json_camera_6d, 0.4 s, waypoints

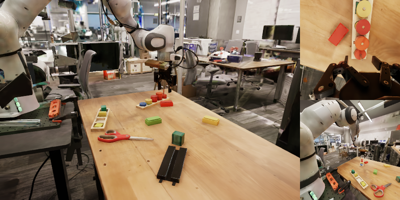R 81 -53 1140, 0 94 33, -73 -23 64, 66. Camera 389, 0 -94 -34
{"arm": {"position": [0.081, -0.053, 1.140], "rotation": [-0.682, 0.241, -0.690, -0.731, -0.229, 0.643], "gripper": 0.066}}

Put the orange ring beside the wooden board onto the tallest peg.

{"arm": {"position": [0.073, -0.129, 1.110], "rotation": [-0.686, 0.246, -0.685, -0.728, -0.236, 0.644], "gripper": 0.080}}
